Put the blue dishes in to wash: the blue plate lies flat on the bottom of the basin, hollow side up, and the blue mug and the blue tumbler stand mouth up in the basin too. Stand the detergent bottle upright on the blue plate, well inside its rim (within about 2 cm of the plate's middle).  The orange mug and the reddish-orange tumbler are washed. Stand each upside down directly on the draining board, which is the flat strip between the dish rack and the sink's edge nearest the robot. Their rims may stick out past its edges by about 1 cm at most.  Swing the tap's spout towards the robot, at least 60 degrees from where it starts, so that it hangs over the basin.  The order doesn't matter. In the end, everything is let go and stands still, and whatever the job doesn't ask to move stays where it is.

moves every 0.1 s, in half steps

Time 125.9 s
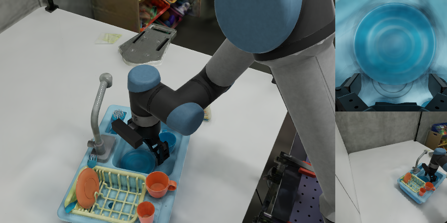C547 R485709405500600500429500571085

R502448502
R500458502
R500468500
R500478500
R500486500
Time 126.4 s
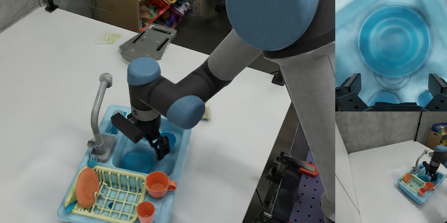C547 R485704405500600500429500571085

R500490500
R500492500
R500494500
R500494500
hold
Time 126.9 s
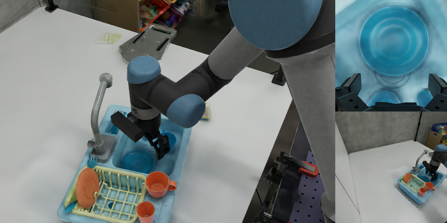C547 R485703405500600500429500571085

hold
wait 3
R500482500
R500444500
R500424500
R500430500
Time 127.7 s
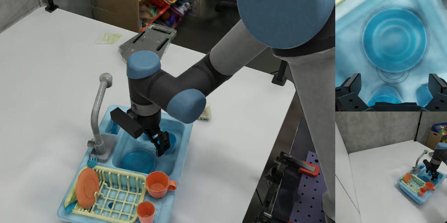C547 R486698405500600500429500571085

R498448500
R498468502
R498484502
R498492502
R498496502
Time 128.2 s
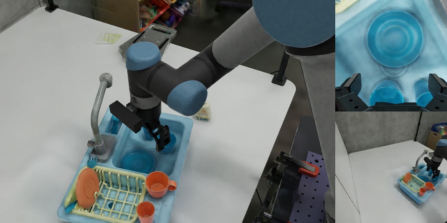C547 R486693405500600500429500571085

R498496502
R498498502
R504498514500508500500
R525498547500528500500
R557498592500556500500
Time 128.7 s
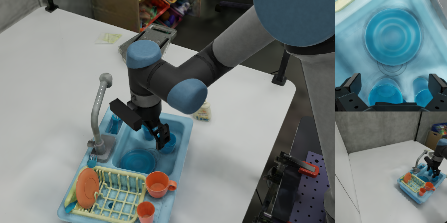C547 R487693407500600500432500573085

R596498643500586500500
R635496682500614500500
R670496705498634500500
R641496664498608500500
R657496660498612500500
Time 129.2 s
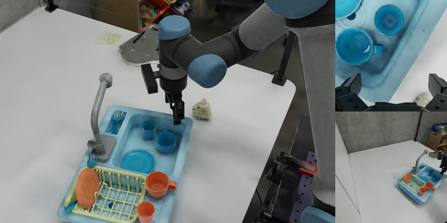C547 R505692432500600500479500598085

R658496646500608500500
R656496632500604500500
R633498604500586500500
R594498569500560500500
R559500540500536500500
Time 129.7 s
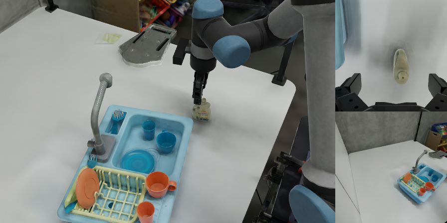C547 R525691450500600500526500596085

R533502519500520500500
R516502506498510500500
R508504500
R506504498
R502504498
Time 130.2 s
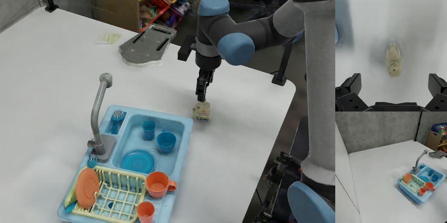C547 R528691452500600500532500595085

hold
hold
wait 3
R500514498500500500463
R500526496500502500463
R500532496500502500463
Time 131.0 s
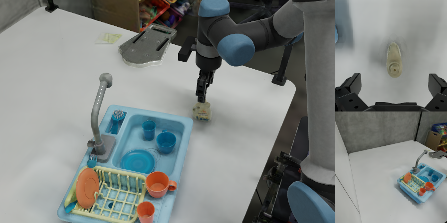C547 R528692451500600500533501594079

R500540498
R498544498500502500475
R498548500500502500489
R498548500
R498546500
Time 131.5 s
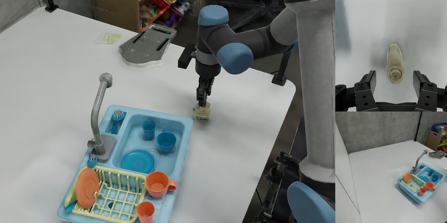C547 R528699451500600499534501594048

R498544500
R498540500
R498532500
R498530500
R498528500
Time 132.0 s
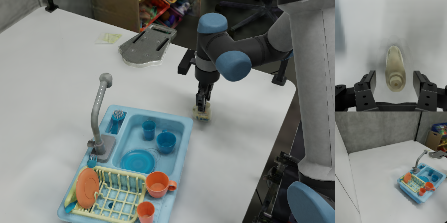C547 R528704451500600499534501594048

R498522500
R498520500
R498516500
R498514500
R498510500
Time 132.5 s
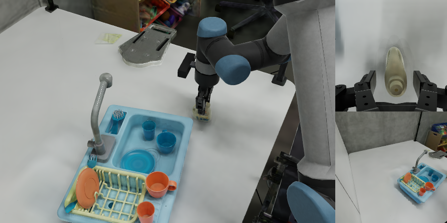C547 R528707451500600499534501594048

R498506500502498500460
R498504500502498500460
R498500500502500500460
R498498500
R500496500500500500464
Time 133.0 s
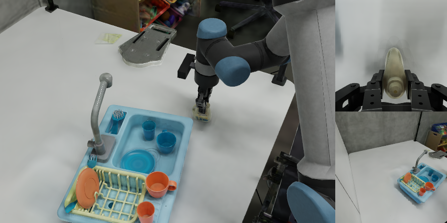C547 R528707451500600500534500594025

R500496500500500500475
R500484500500500500475
R500474500500500500475
R500468500
R500464500
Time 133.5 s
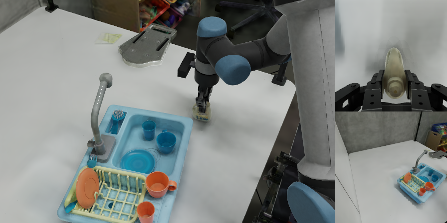C547 R528706451500600500534500594025

R500470502
R500476502
R500482502
R500488502
R500490502
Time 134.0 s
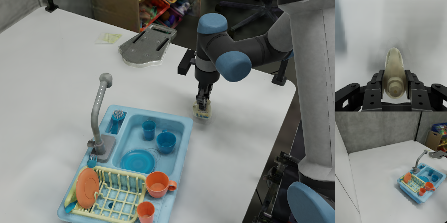C547 R528704451500600500534500594025

R500492502
R500492502
R500494502
R500496502
hold
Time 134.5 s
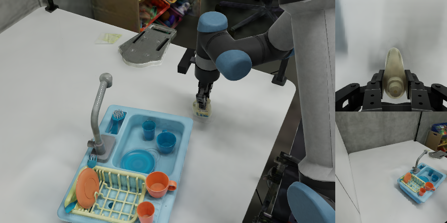C547 R528702451500600500534500594025

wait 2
R496498500
R488486496500506500490
R472470489500514500490
R455450481500524500490
R437430472500534500490
R423410460500544500490
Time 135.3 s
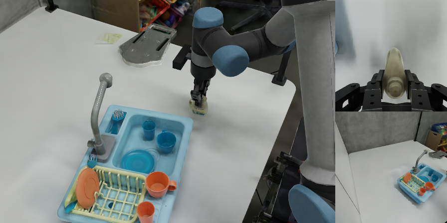C547 R523697449500600500542500591025

R413394450500550500490
R406382439500556500490
R404376431500558500490
R408374423500558500490
R414376420500556500490
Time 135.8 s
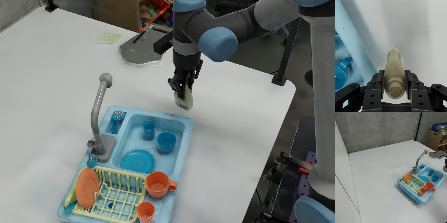C547 R510680440500600500565500576025

R422382420500552500490
R434394426500548500490
R446412436500540500490
R461434449500530500490
R475456467500520500490
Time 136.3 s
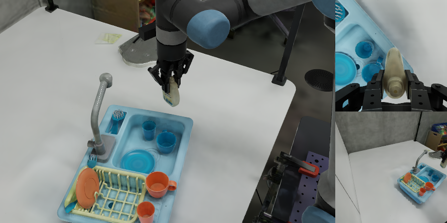C547 R501666430500600500581500559025

R483474480500510500490
R490486490
R494494494
R496496498
R496498498
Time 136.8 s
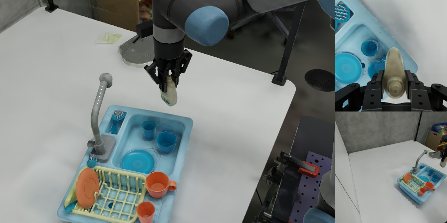C547 R500663428500600499583500556025

hold
R496502498502502500490
R488510490500508500490
R477524481500516500490
R465540467500526500490
R453558451500534500490
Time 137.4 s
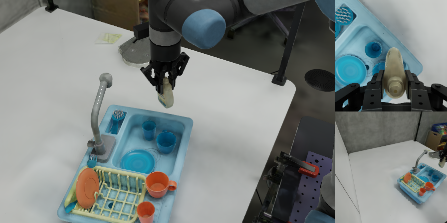C547 R497664427500600500585500553025

R444572436500542500490
R438584422500550500490
R433594410498554498490
R433598402498558498490
R437600398498558498490
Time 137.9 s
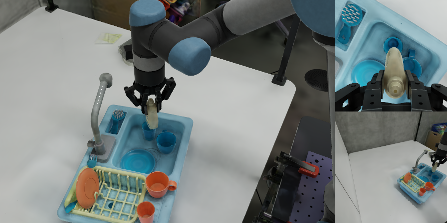C547 R487675415499600500596500528025

R443598398498556498490
R451592401500552498490
R459582411500546498490
R470570425500538498490
R480554443500528498490
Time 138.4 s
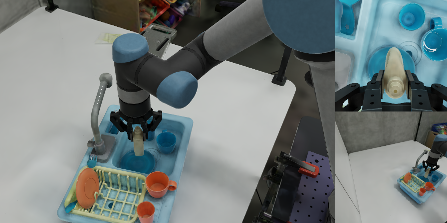C547 R479686402500600500600500504025

R491540462498520498490
R497528476498512498490
R502520488498506500490
R504514492
R504512496
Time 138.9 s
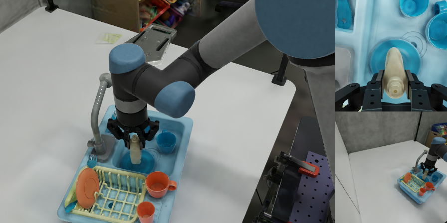C547 R477690398499600500600501496025

R504510496
R504510498
R504508498
R504504500
hold
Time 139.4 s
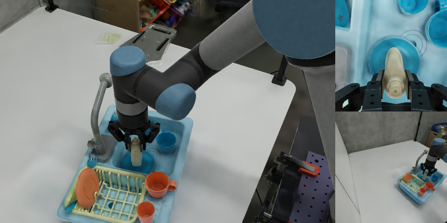C547 R478691397500600500600500496025

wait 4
R498504498
R496508494
R496508494
R498508494
R498514494
R498518496
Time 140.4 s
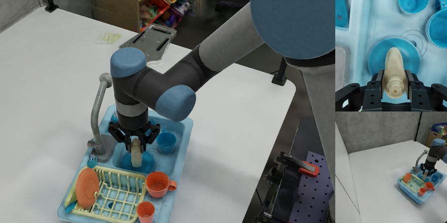C547 R478692397500600500600500495025

R498520496
R498520496
R500518496
R500514496
R500510496
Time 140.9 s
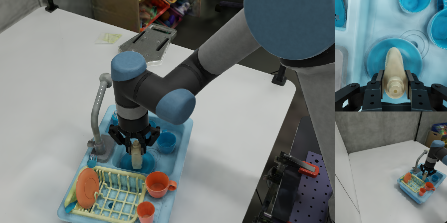C547 R478695397500600500600500495025

R500508496
R498504496500500498515
R498502496500500498515
R498500496500500498515
R498498498500500500515
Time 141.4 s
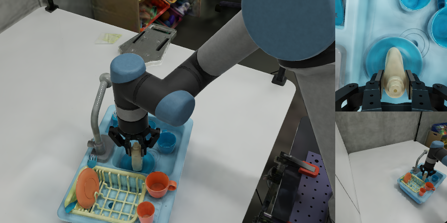C547 R478696397500600500600500495034

R498486500500500500512
R500474502
R500462502
R498452504
R498446504
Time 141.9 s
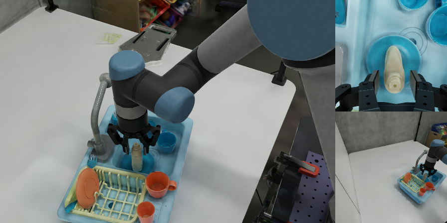C547 R478693396501600499600499495040

R498444504
R498442504
R498448504
R498450504502500502493
R498450504502500502493
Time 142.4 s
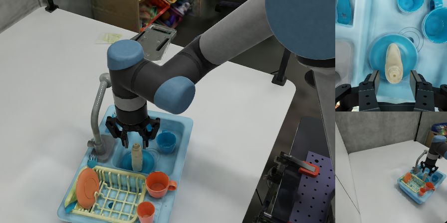C547 R478686396501600499600499495040

R498460504502500502493
R498470504
R498478504
R498486504
R498490504
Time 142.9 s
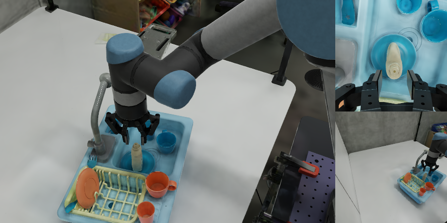C547 R478682396501600500600499495033

R498494502
hold
hold
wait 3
R498484506
R495436518500504500500
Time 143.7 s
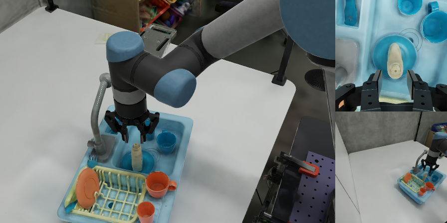C547 R478681397500600500600500495033

R495372532500508500500
R499312540500512500500
R505282538500514500500
R511302530500512500500
R511354520500508500500
